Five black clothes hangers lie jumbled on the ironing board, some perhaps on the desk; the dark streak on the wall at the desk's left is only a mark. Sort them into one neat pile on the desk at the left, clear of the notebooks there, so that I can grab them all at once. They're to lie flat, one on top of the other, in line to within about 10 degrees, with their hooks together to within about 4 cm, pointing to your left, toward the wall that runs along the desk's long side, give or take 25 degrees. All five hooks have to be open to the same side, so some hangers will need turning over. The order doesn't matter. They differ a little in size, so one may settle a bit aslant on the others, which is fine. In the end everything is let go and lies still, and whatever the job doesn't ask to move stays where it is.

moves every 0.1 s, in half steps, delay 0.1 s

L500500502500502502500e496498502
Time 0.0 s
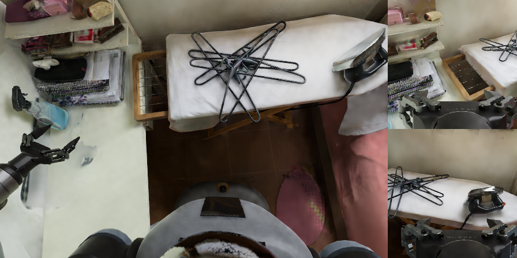C575 R615660289474558578595500531103e602632147 L386664294532561573592499461104e389630154

L501502510501506506500e487496511
L502506522499510512500e472490523
L505508534500516520500e459484534
L508510545500522526500e450480547
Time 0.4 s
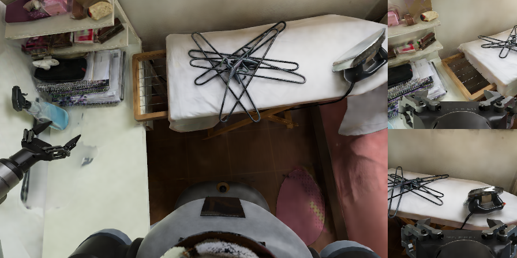C575 R615660289474558578595500531103e602632147 L386664296532562571590503457104e387629156

L511512555501528530500e441476562
L518512567503532534500e437472574
L529514574503538538500e434468588
L540516581504544542500e435464602
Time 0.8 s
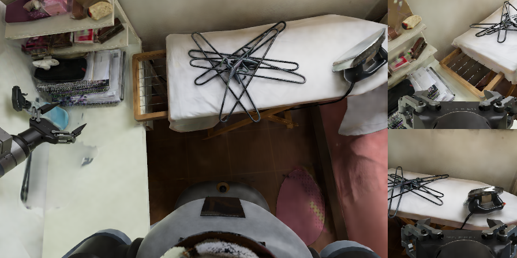C575 R615660289474558578595500531103e602632147 L390666310530569565574526438104e373623171

L552516586506548544500e438462616
L566518588508552543500e447460627
L581520591508556545500e457460641
L597522589510560545500e470462651
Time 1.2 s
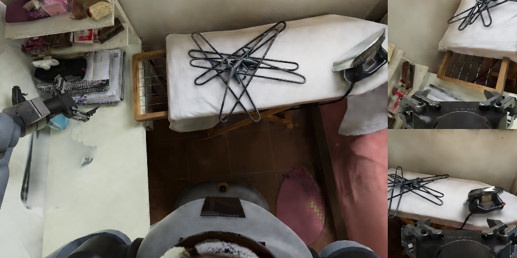C575 R615660289474558578595500531103e602632147 L402669328529576558534549420104e362616196

L612524584510566545500e484462658
L626530577512568545500e501464663
L641534567512570543500e517470663
L648532557514572543500e533470662
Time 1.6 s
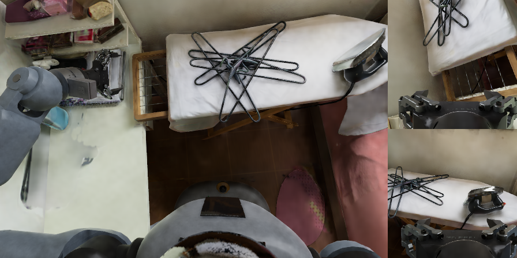C575 R615660289474558578595500531103e602632147 L426675346529581551475558422104e360608229

L655532546516572541500e551476656
L661538529516572539500e564480649
L664544513513570537500e577486639
L663544501515568535500e588490628
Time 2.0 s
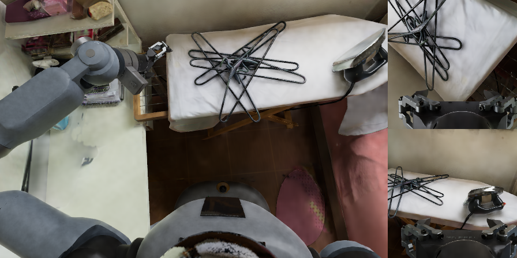C575 R615660289474558578595500531103e602632147 L459681354530584545425550457104e371603261

L656544490515568533500e593494614
L649542480513564531500e598498599
L640538475515558527500e598500587
L626536468514554523500e595502572
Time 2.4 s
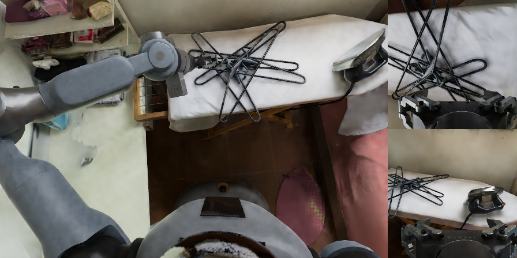C575 R615660289474558578595500531103e602632147 L492689352530586541405531505104e390602284

L611532464512550521500e590504558
L599528465512542519500e583504547
L583524468509534515500e574506537
L564520472507528511500e557506527
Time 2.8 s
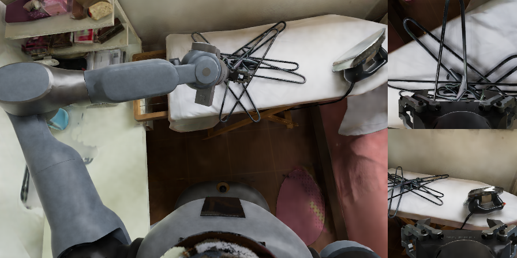C575 R615660289474558578595500531103e602632147 L515695345531587538409515540104e407602296

L545514482507520509500e540504516
L525508488505512506500e525502510
L507506493e508502503
L500504498
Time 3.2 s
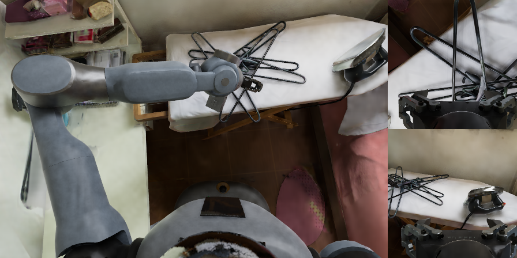C575 R615660289474558578595500531103e602632147 L523697341531587538414508551104e415603299

hold
hold
hold
L506512501498500500460
L511520507498500500460
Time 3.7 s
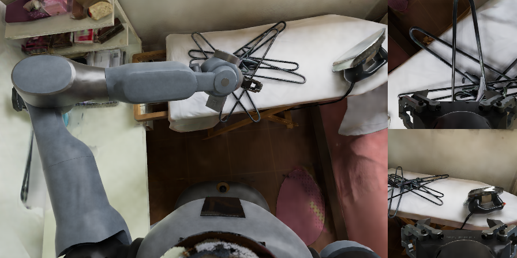C575 R615660289474558578595500531103e602632147 L523698341531587538415508551099e416603299

L507520509500500500460
L507520511500500500460
L511522511500500500460
L507514509500498500470
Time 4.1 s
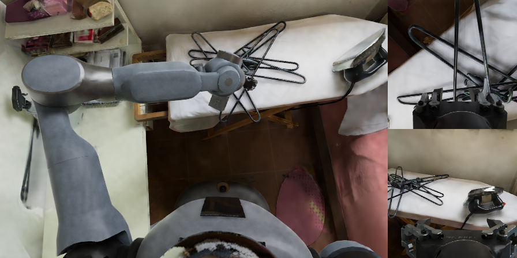C575 R615660289474558578595500531103e602632147 L525702343531587537415508552043e418605300

L505516510500498500485
L507520511500498500495
L505516508
L505516510
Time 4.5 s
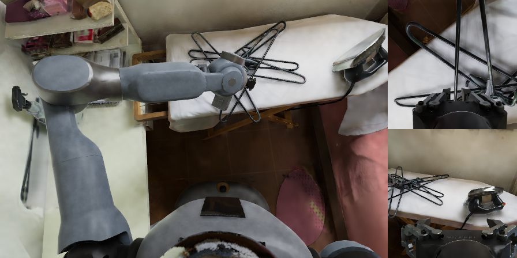C575 R615660289474558578595500531103e602632147 L527705344531587537415508552021e421607301

L509520513
L507516507
L505516510
L507520513
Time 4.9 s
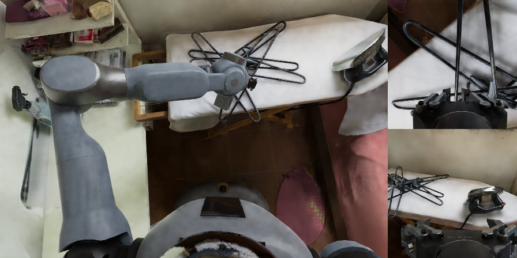C575 R615660289474558578595500531103e602632147 L528708346531587537415508551021e423609302

L505516508
L503512508
L503510510
L503512506
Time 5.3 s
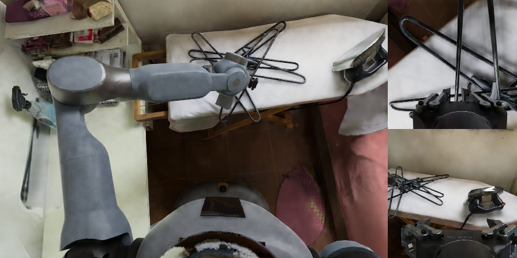C575 R615660289474558578595500531103e602632147 L529711347531587538415508551021e425611302

L501508506
L502504504
hold
L500500502500500500479
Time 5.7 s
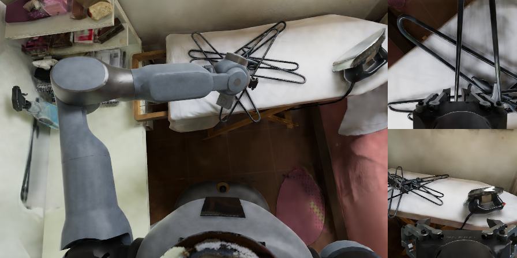C575 R615660289474558578595500531103e602632147 L530713348531587538414508551021e425612302

L500500502500500500479
L498500502500500500488
L500500500500500500493
L500500500500500500493
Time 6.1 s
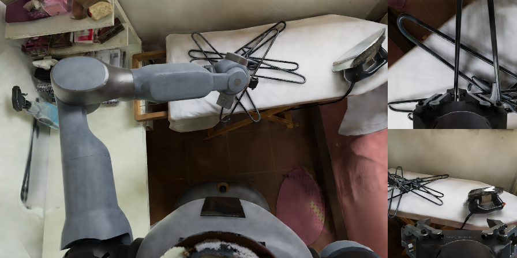C575 R615660289474558578595500531103e602632147 L530713348531587538414508551008e425612302

L498500500500500500493
L498494500
L500488500
L500478500
L502468500
L502468500
L502468500e490496497
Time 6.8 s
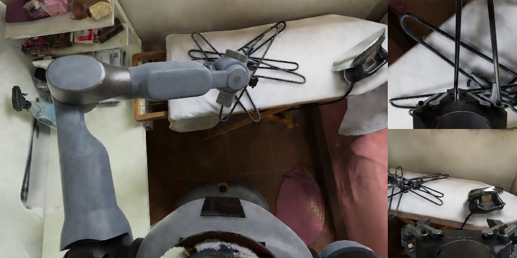C575 R615660289474558578595500531103e602632147 L530710348531587537414508551008e425610302

L500468500e490496497
L502468498
L502468496
L502472500
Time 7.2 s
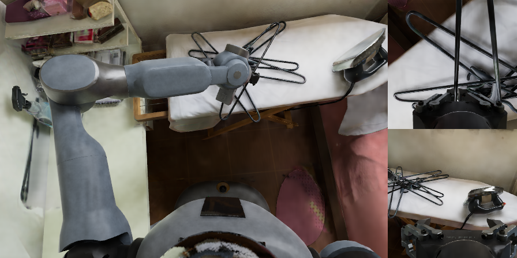C575 R615660289474558578595500531103e602632147 L530703348531588537414508551008e423608302

L502474500
L500472498
L502466500
L502472500
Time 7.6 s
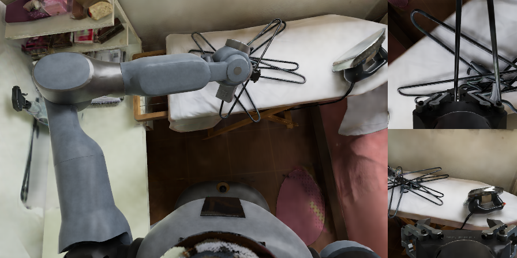C575 R615660289474558578595500531103e602632147 L530698348531587537414508551008e423606302

L502484500
L500494498
hold
hold
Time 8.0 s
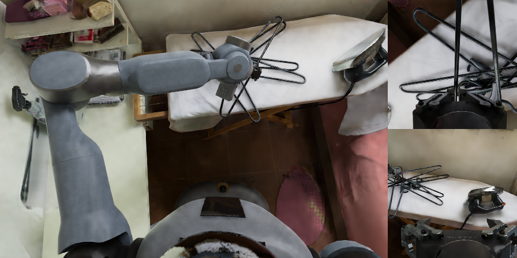C575 R615660289474558578595500531103e602632147 L530695348531587538414508551008e422604301

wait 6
L494500503e494500499
L479500508e479500494
L455500512502498498493e459500486
L433498516504496496493e436502478
L415500514504496496493e421502467
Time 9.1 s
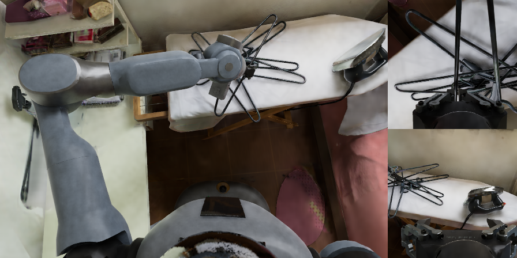C575 R615660289474558578595500531103e602632147 L523695350531587539414509550008e416604299

L400502509504496496493e408504456
L388502502504496496493e398504443
L379502491501496494493e391504428
L373502478501496492493e387506412
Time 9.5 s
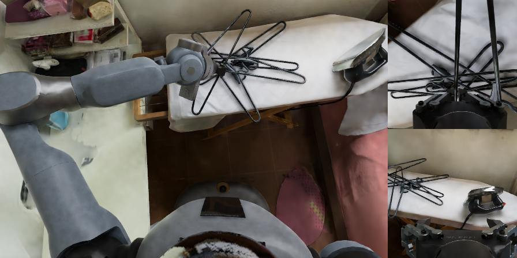C575 R615660289474558578595500531103e602632147 L501694353533584543412511547008e396605289

L372498468503494492493e390506398
L377498453503494492493e397508385
L386496440503496492493e408510374
L395494429503496492493e419510363
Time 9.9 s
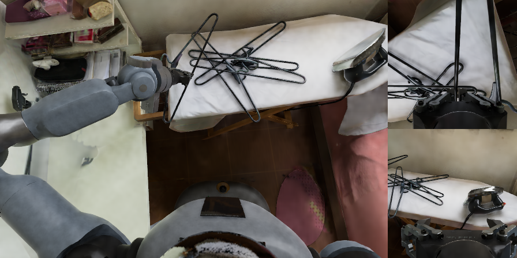C575 R615660289474558578595500531103e602632147 L474694347536581547411515543008e374606266

L408492422503496492493e433510358
L420490417503496492493e448510354
L434486416503496492493e462510355
L450484416503496492493e477510360
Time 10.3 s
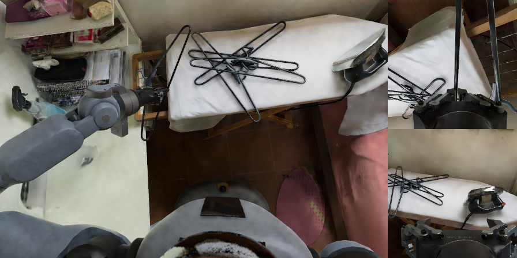C575 R615660289474558578595500531103e602632147 L454691332538577551410518540008e361608237

L462486419503496492493e490510366
L471488424503496494493e501506377
L482486435503496494492e508508391
L491482445503498494492e512508409
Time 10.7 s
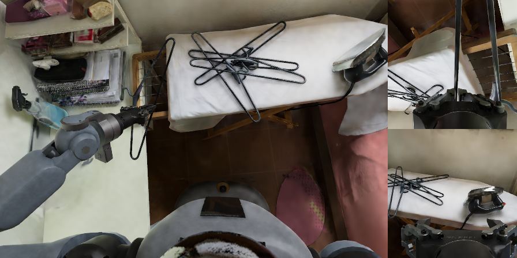C575 R615660289474558578595500531103e602632147 L445688317540573555410522537008e359610210

L496486454504498496493e513506426
L499492468e511504449
L502496480e508502473
L501498492e503500490
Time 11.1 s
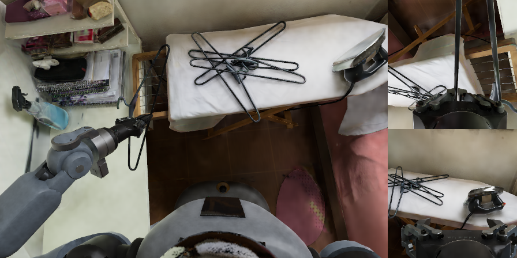C575 R615660289474558578595500531103e602632147 L443686309541571557410523536008e361611196

hold
hold
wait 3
L482508500500496500492e505500486
L427530497498486500493e515498450
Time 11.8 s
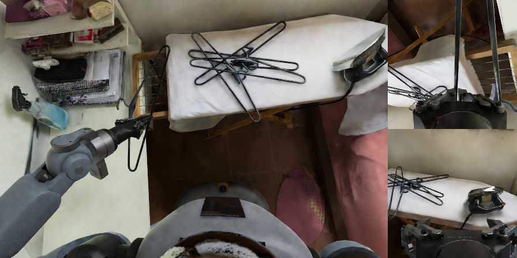C575 R615660289474558578595500531103e602632147 L443686308541571557410523536008e362611193

L356564481496472500492e534492407
L294594445492460503492e555484374
L263614389485456507492e575476360
L261620331481458510492e594466361
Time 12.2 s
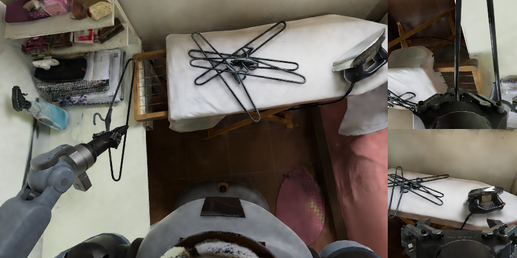C575 R615660289474558578595500531103e602632147 L419696303531572562405523521008e368610178

L289612284479462510492e605460374
L334594266475468508492e603458398
L386568292478476504492e586466428
L437538365486484503493e554478459
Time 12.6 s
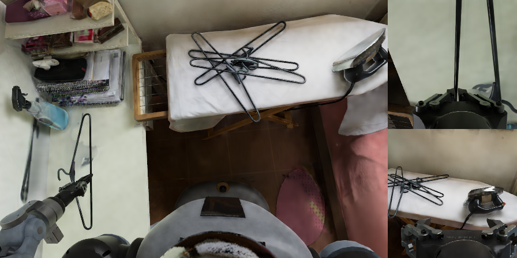C575 R615660289474558578595500531103e602632147 L378718263511582556402517494008e388602151

L475516442494492503492e523490484
L495502490
hold
hold
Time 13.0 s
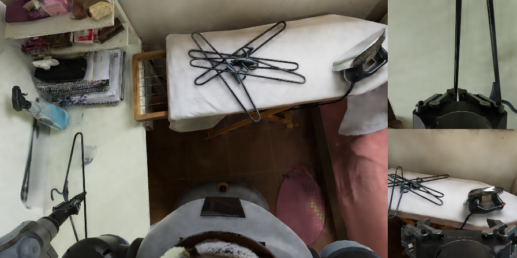C575 R615660289474558578595500531103e602632147 L370722246506585552402516486008e395600146

hold
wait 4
L500510500500500498492
L502518500500500496492
L500524502500500496492
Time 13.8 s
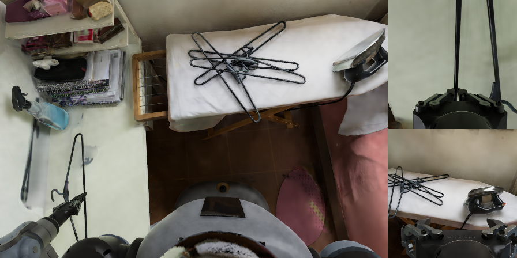C575 R615660289474558578595500531103e602632147 L370723246507586551402516486008e395600146

L500526502502500496492e503542494
L500528502502500496492e505546493
L498530502502498496492
L498518502
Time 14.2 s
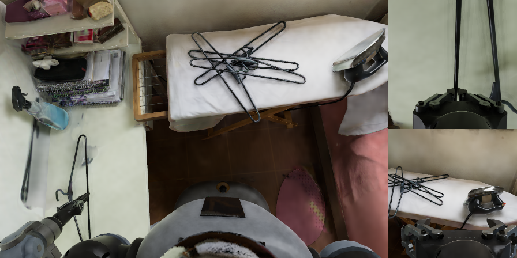C575 R615660289474558578595500531103e602632147 L370729245510585552403519486008e394606146

L498516502
L498522504
L498524504
L498518502
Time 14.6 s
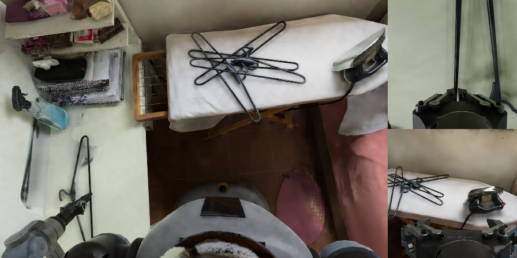C575 R615660289474558578595500531103e602632147 L370733245510585552403520486008e393609147

L498512502
L498508504
L498504504
hold
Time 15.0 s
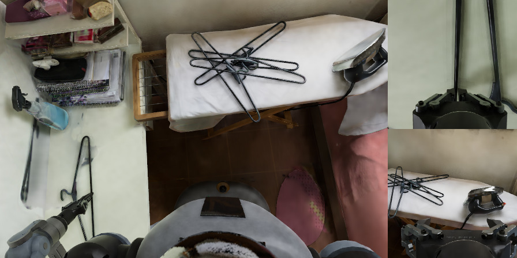C575 R615660289474558578595500531103e602632147 L370735245510585552403520486008e393611148

L500502500500500498514
L500502500500500498509
L498504500498500500506
L496506498
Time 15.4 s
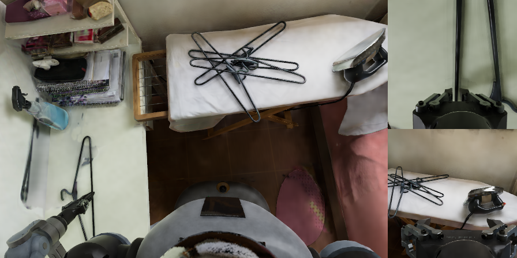C575 R615660289474558578595500531103e602632147 L371735246511584553403521487015e392611148

L496504498
L498504498
L497498494
L497490492
